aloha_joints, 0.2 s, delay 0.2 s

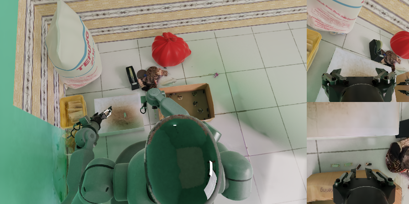R joints -29 89 -24 56 -59 -38 -64, 469 22 60, 18 -2 -98, 98 10 17, 26. L joints 91 -63 -40 -108 -63 34 -12, 390 326 205, 68 -14 -72, 27 -87 42, 97. Camera 12 58 1509, 31 -2 -95, -2 -100 2
[1.588, -1.103, -0.698, -1.886, -1.103, 0.590, -0.210, 1.00, -0.515, 1.560, -0.422, 0.979, -1.023, -0.668, -1.117, 0.27]

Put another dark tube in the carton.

[1.588, -1.103, -0.698, -1.886, -1.103, 0.590, -0.210, 1.00, -0.517, 1.599, -0.405, 0.898, -1.042, -0.665, -1.080, 0.27]
